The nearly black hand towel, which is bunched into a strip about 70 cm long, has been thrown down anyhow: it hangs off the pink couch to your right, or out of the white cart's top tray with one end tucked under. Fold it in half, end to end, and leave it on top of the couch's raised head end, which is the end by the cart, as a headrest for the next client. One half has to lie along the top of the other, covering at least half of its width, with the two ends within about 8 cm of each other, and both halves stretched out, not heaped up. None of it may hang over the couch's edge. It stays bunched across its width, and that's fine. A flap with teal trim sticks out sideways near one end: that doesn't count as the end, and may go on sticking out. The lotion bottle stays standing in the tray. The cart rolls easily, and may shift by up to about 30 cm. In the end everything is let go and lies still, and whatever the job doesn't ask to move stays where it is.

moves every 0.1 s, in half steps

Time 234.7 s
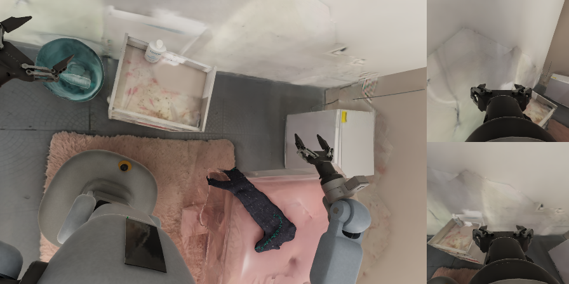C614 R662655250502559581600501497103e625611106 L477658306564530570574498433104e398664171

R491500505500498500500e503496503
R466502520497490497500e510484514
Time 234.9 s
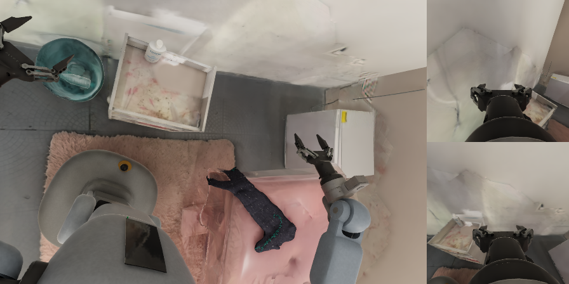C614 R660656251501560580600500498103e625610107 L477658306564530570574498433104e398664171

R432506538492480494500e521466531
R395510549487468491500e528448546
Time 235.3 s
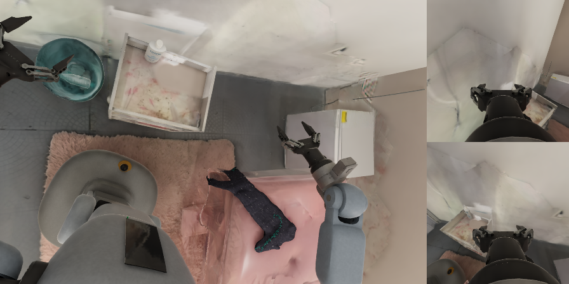C614 R639659260489568573598495520103e631599117 L477658306564530570574498433104e398664171

R348544514473454485500e522396577
R359546488469452480500e509380581
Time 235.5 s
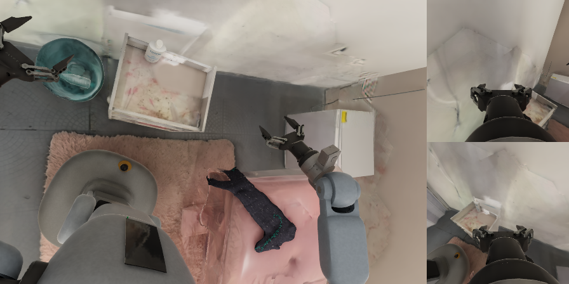C614 R625663261482575563593492537103e632588125 L477658306564530570574498433104e398664171

R375558457465456479500e495374583
R399566425460460478500e477368581
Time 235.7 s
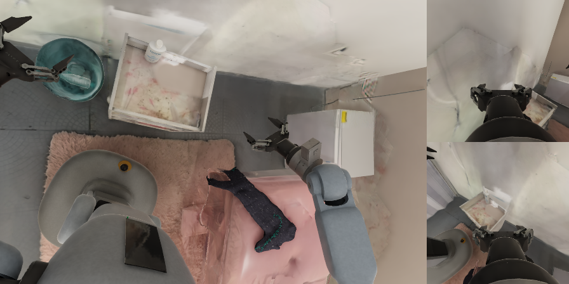C614 R613670255479584550585491551103e631575133 L477658306564530570574498433104e398664171

R429564398458464477500e460364578
R463554377455472475500e442364573
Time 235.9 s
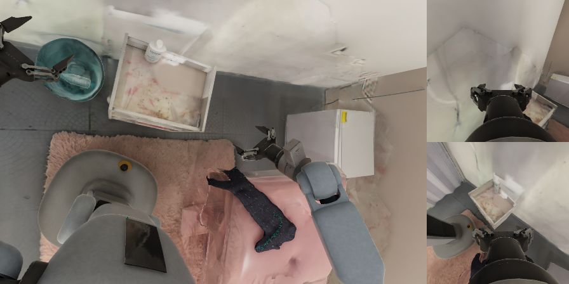C614 R607676245482592534578492562103e627561141 L477658306564530570574498433104e398664171

R494540362455478473500e425370565
R519524355457486473500e412380556
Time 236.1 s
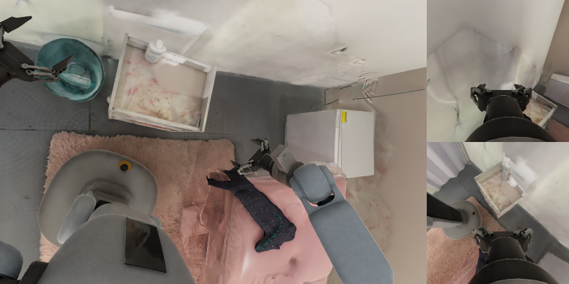C614 R608679231490598518573495568103e619548148 L477658306564530570574498433104e398664171

R535508353461494474500e403392546
R543492359464498475500e400406537
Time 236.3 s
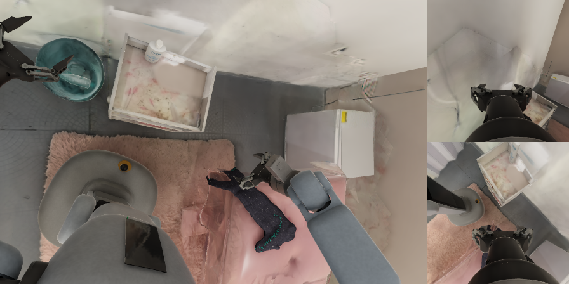C614 R611680220497600507572497570103e611540152 L477658306564530570574498433104e398664171

R544478371469502478500e402424530
R541472388474506481500e411438523
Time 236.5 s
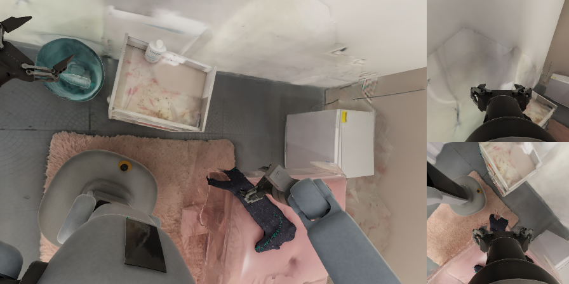C614 R617677204507600494572499569103e600530155 L477658306564530570574498433104e398664171

R534472407481506485500e423454516
R523476433487506489500e443468510
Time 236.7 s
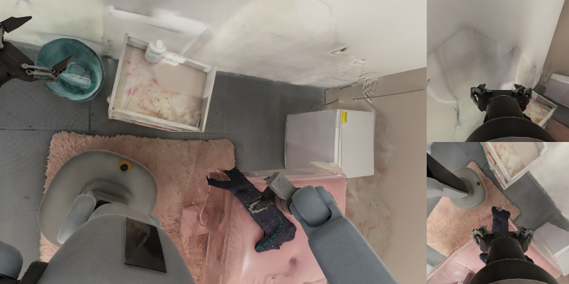C614 R620675195512599487574500568103e593526157 L477658306564530570574498433104e398664171

R511484459491504492500e466482506
R503494482e486492502
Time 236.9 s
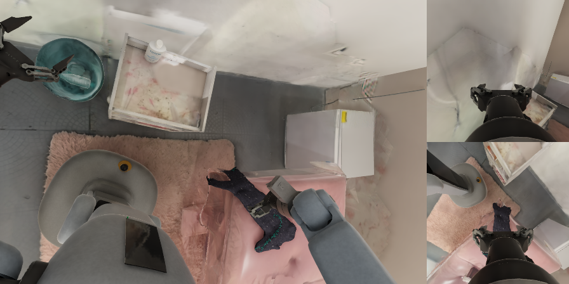C614 R621673193514598485574500567103e590525158 L477658306564530570574498433104e398664171

R500498494
hold
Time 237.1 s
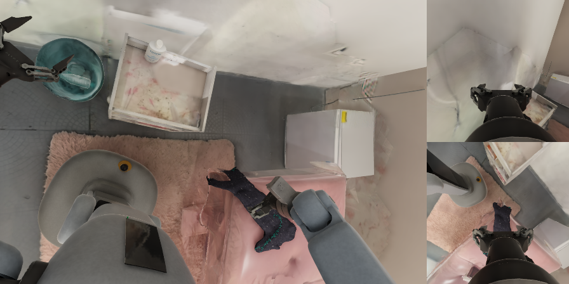C614 R621673192514598485574500567103e590524158 L477658306564530570574498433104e398664171

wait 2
R501514498
R503528497498500499500
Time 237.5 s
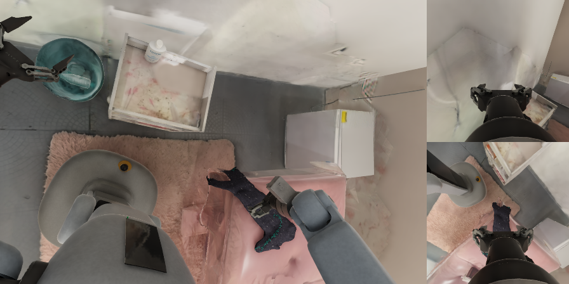C614 R622674192515598485574499567103e590525158 L477658306564530570574498433104e398664171

R505552495493500498500e524522568
R508566498493500496500e526530590
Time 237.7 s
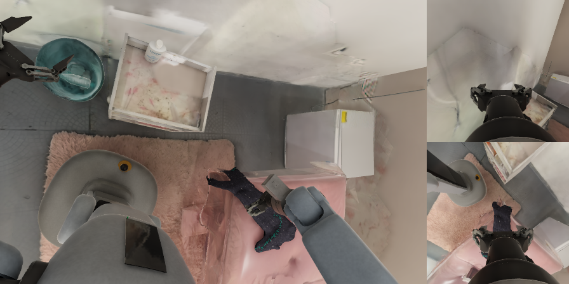C614 R622680191516597483575500567103e593527165 L477658306564530570574498433104e398664171

R510554497493500496500
R508544498
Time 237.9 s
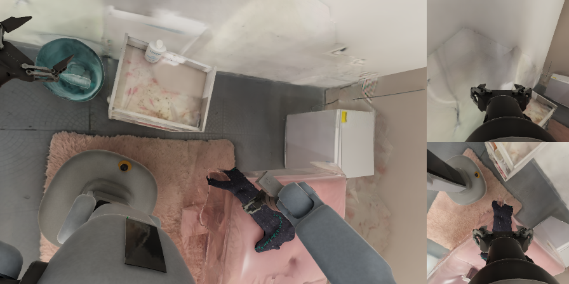C614 R623686191517597480575500567103e595530172 L477658306564530570574498433104e398664171

R510540499497500497500
R507538496e509522547
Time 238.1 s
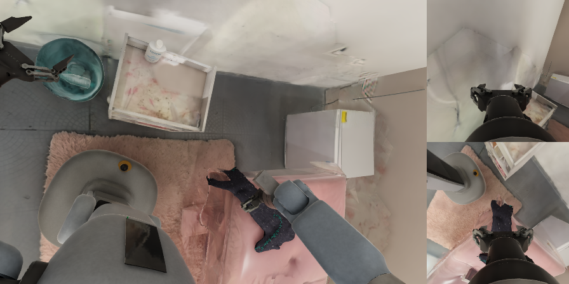C614 R624690191518596480575500566103e597532176 L477658306564530570574498433104e398664171

R504522499e496512538
R507516496
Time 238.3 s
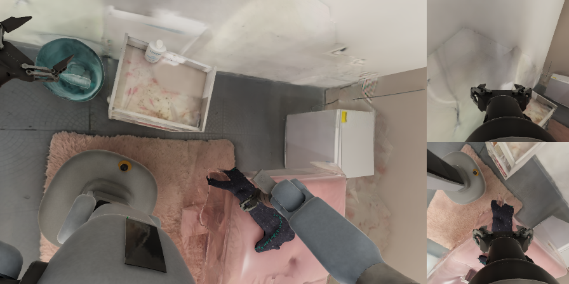C614 R624691190518596479575501567103e597534179 L477658306564530570574498433104e398664171

R508518498
R503520497
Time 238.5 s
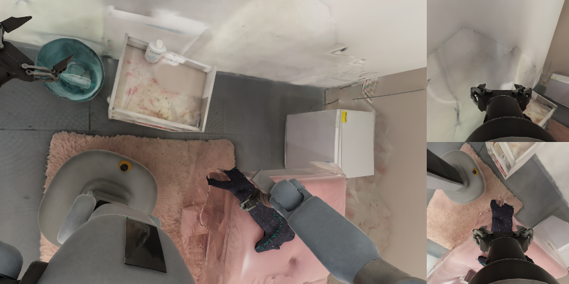C614 R625693190518596479575500567103e598535180 L477658306564530570574498433104e398664171

R504516499
R504514499
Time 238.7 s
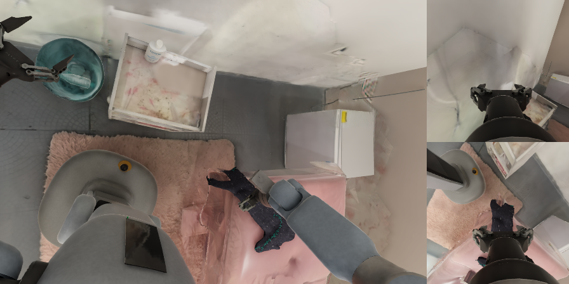C614 R625695189518596479575501567103e599536181 L477658306564530570574498433104e398664171

R504514501e501508518
R504516499e502510520
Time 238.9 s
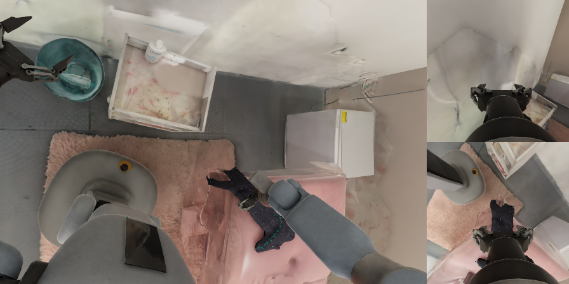C614 R625696189518596479575501567103e600537182 L477658306564530570574498433104e398664171

R506512498
R502506499500500500460
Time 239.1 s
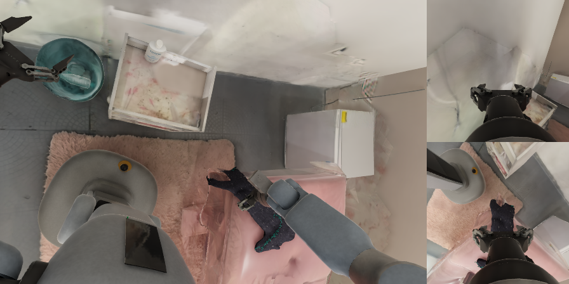C614 R625697189518596479575501567099e600537184 L477658306564530570574498433104e398664171

R501502502500500500460
R501500502500500500460
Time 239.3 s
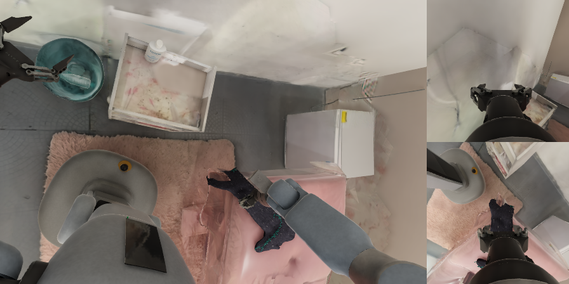C614 R625697189518596479575501567083e600538184 L477658306564530570574498433104e398664171

R501500502500500500460
R501502502500500500460
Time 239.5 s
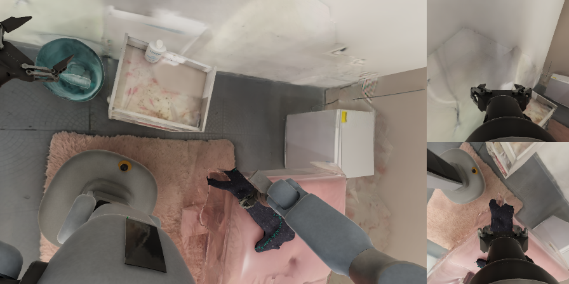C614 R625697189518596479575501567083e600538184 L477658306564530570574498433104e398664171

R501502502500500500460
hold
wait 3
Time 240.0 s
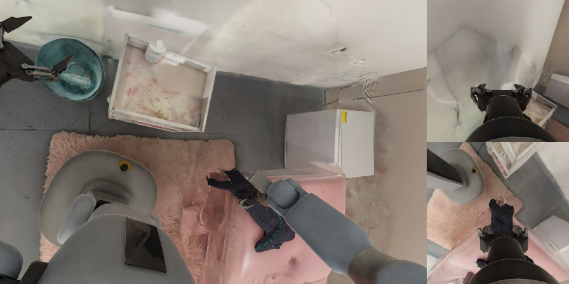C614 R625697189518596479575501567083e600538184 L477658306564530570574498433104e398664171

R504482505505502503490
R507464509507504504490
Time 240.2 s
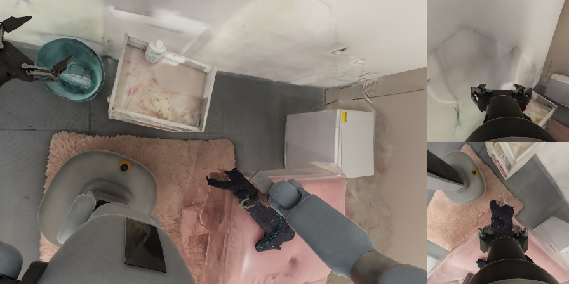C614 R625695190516597481575501566082e599536181 L477658306564530570574498433104e398664171

R516430514510508507490
R520406517513510509460
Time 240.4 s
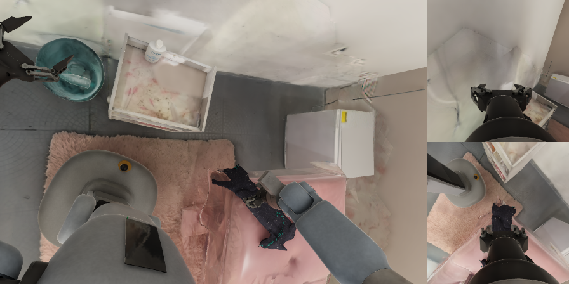C614 R626688191512598484577502564059e596531174 L477658306564530570574498433104e398664171

R529386523517512510460
R529380527520510511460
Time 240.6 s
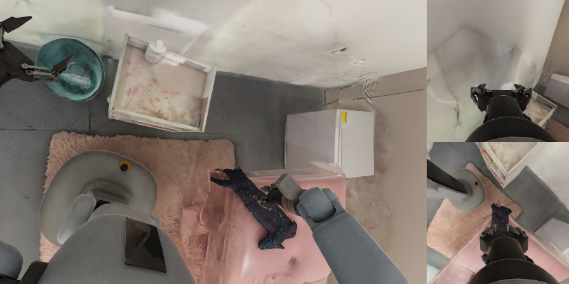C614 R628676194506599489579502561032e591526165 L477658306564530570574498433104e398664171

R540378530521512509461
R544380529519512509474
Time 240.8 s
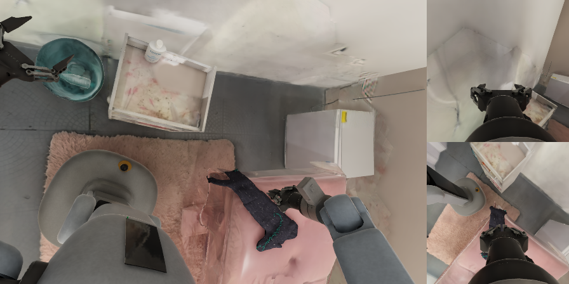C614 R631664196502600495581501558004e586523156 L477658306564530570574498433104e398664171

R554384530522516504492
R564388534524520497500
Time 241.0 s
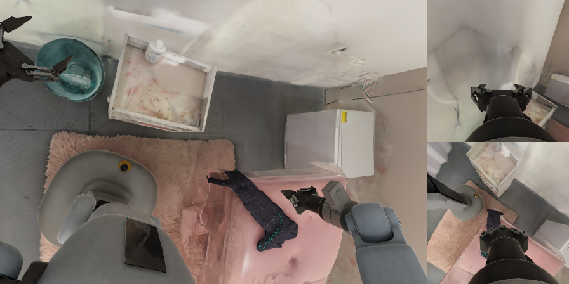C614 R636653200500600503585498553000e583521150 L477658306564530570574498433104e398664171

R571392532527524494500
R580392531529526492500e487500439
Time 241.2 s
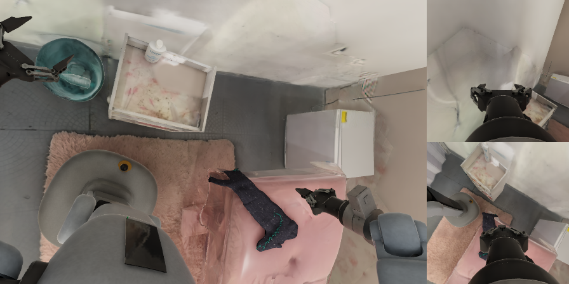C614 R643642203503599513589492545000e581521144 L477658306564530570574498433104e398664171

R585394530529526492500
R587394533527524492500
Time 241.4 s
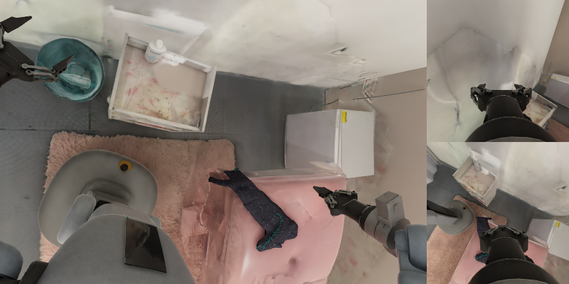C614 R649634206506598520591487538000e581521140 L477658306564530570574498433104e398664171

R588396531527526492500
R588398533529526492500
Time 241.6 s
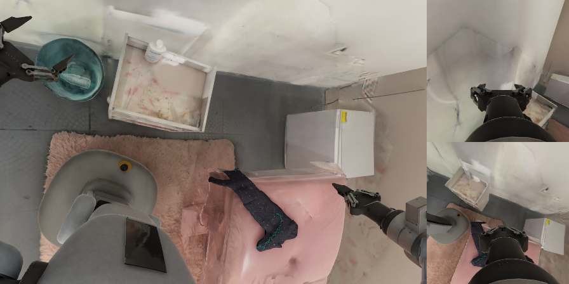C614 R659621211512594531595480526000e581522137 L477658306564530570574498433104e398664171

R587418535526526497500
R585434542525526499500
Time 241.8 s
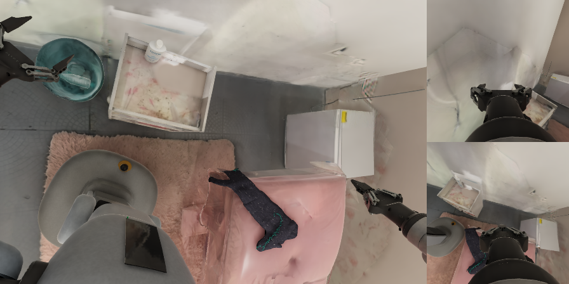C614 R668614215515591538596477515000e584523137 L477658306564530570574498433104e398664171

R589462556520520513500
R596480568519516522500
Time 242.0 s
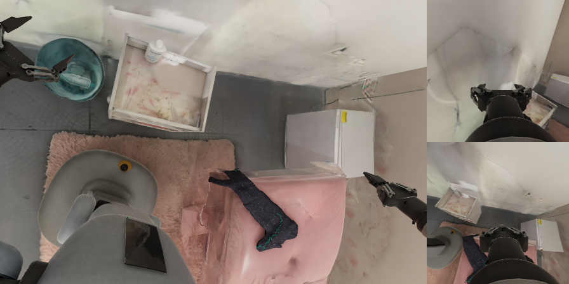C614 R676610221512589544598483507000e592527140 L477658306564530570574498433104e398664171

R604502572518516526500
R599512576518516526500
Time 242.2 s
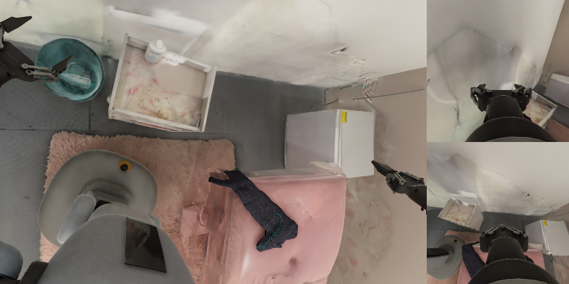C614 R685611229505587549600493501000e603533147 L477658306564530570574498433104e398664171

R579544558508512521500
R562568541499508513500
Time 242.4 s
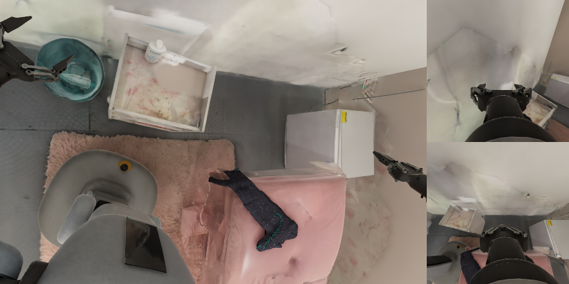C614 R692616235501586551600500498000e612540154 L477658306564530570574498433104e398664171

R533586522491504507500
R514598504488502501500
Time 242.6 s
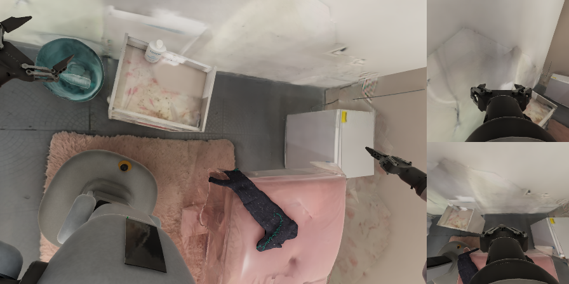C614 R695625237501588548600501496000e616544159 L477658306564530570574498433104e398664171

R502578499490500501500
R495560497492500502500
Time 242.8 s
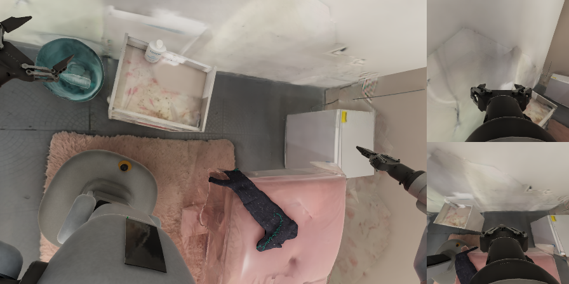C614 R696632237501589545600501496000e617546161 L477658306564530570574498433104e398664171

R497530497
R495512497
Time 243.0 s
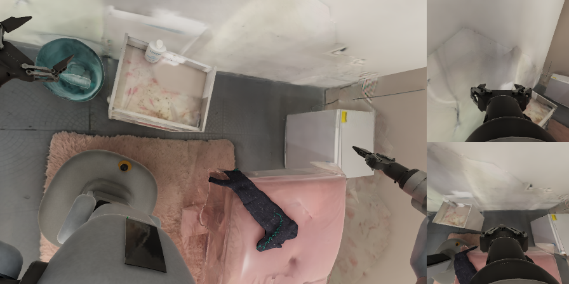C614 R695635237501590544600501496000e617547161 L477658306564530570574498433104e398664171

R498502499
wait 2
R483506490496496499514
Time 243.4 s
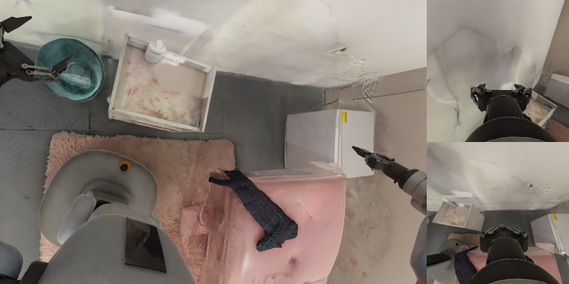C614 R695635237501590544600501497001e617546161 L477658306564530570574498433104e398664171

R468512482491492498509
R436524466485484498528
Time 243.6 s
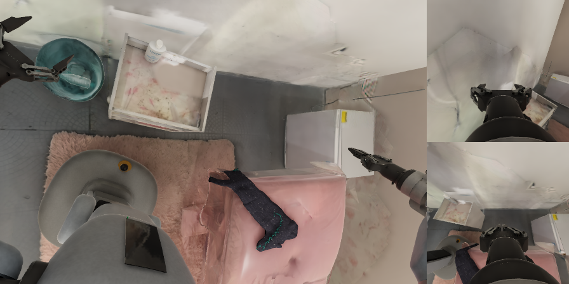C614 R691636234500591541600500500011e615544160 L477658306564530570574498433104e398664171

R414532454480478495522
R393538445476476495540
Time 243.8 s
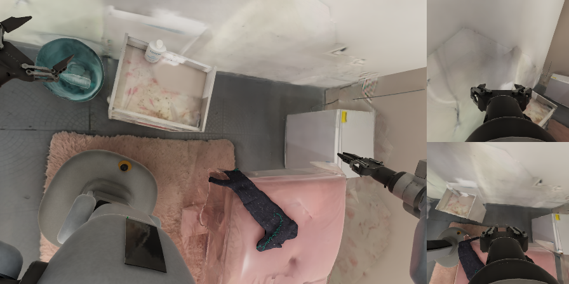C614 R683639230500594534600497509030e610539159 L477658306564530570574498433104e398664171

R385542441474474495530
R383546440474472497540
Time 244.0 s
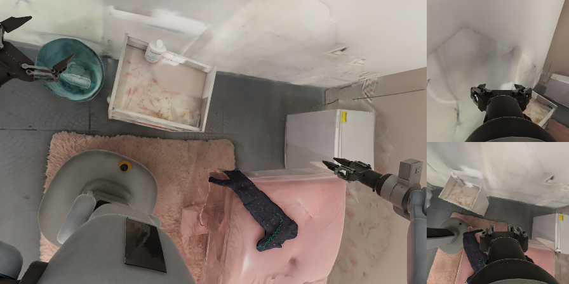C614 R672643224499597525598496519054e604534158 L477658306564530570574498433104e398664171

R385546439474472497531
R391548440474474495540
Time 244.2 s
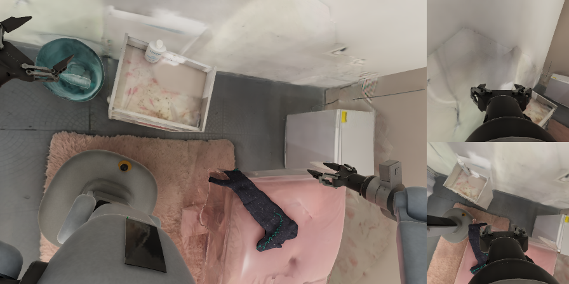C614 R661647218500599516596496528078e598530159 L477658306564530570574498433104e398664171

R396550442474474495530
R399560439474474495519
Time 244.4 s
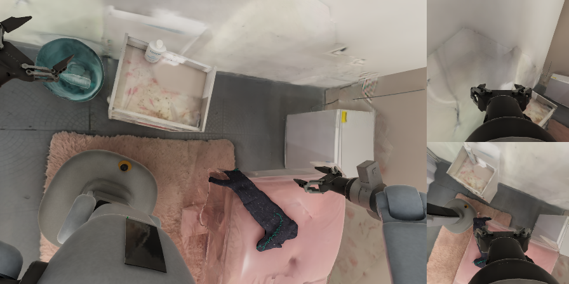C614 R652652213501600507593496537099e593527160 L477658306564530570574498433104e398664171

R400566441475474493507
R401572439475474493500
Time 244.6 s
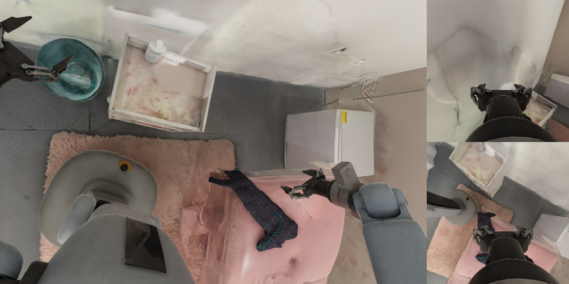C614 R643659208505600499589496546102e589525163 L477658306564530570574498433104e398664171

R403576438474474491500
R412576440474476491500e490498522
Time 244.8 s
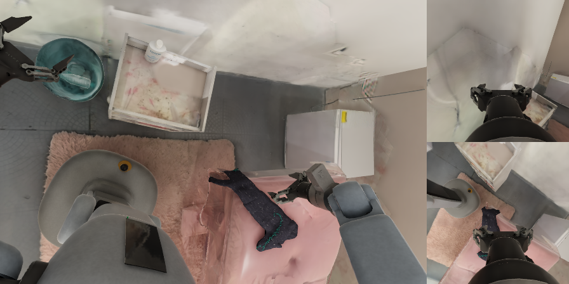C614 R637664204509599493585496552102e586524165 L477658306564530570574498433104e398664171

R415572441475476493500e504506522
R434554457482482497500
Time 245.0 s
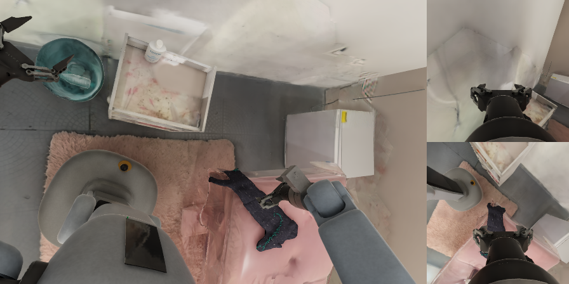C614 R628672197514598485580498561102e586524168 L477658306564530570574498433104e398664171

R451538466487488498500
R480518483493494498500
